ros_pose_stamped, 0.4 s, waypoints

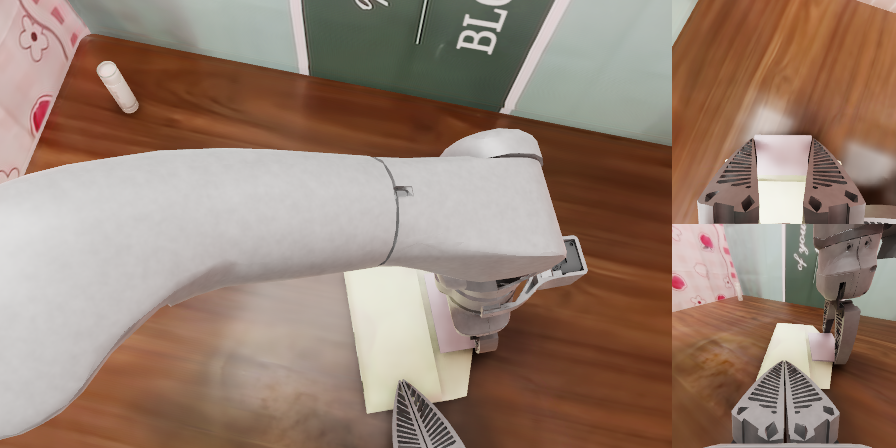R 349 -82 25, 77 40 -50, 46 -89 0, 0. L 475 -150 20, 8 -17 -98, -93 -36 -1, 98. Camera 296 -8 745, 32 7 -94, 21 -98 0
right_pose: {position: {x: 0.3492, y: -0.0824, z: 0.0253}, orientation: {x: -0.841, y: -0.207, z: -0.487, w: 0.118}}
right_gripper: {position: 0.0000}
left_pose: {position: {x: 0.4746, y: -0.1502, z: 0.0198}, orientation: {x: 0.821, y: -0.563, z: 0.080, w: 0.050}}
left_gripper: {position: 0.0976}

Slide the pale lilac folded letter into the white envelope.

right_pose: {position: {x: 0.3487, y: -0.0825, z: 0.0252}, orientation: {x: -0.841, y: -0.206, z: -0.486, w: 0.118}}
left_pose: {position: {x: 0.4673, y: -0.1334, z: 0.0175}, orientation: {x: 0.820, y: -0.565, z: 0.080, w: 0.051}}
left_gripper: {position: 0.0933}
